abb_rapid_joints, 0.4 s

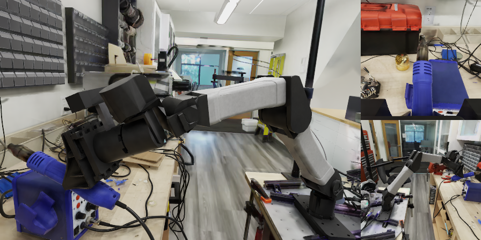R joints 27 135 123 -17 35 13, 600 211 176, 90 -17 -40, -16 -99 7, 34. Camera 394 593 383, 3 -98 -20, -100 -5 5
MoveAbsJ [27.4,134.9,123.4,-17.5,34.6,13.0], vmax, fine, tool0;
g_MoveTo 33.7;

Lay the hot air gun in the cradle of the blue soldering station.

MoveAbsJ [28.3,139.1,123.6,-10.0,37.3,14.4], vmax, fine, tool0;
g_MoveTo 0.0;
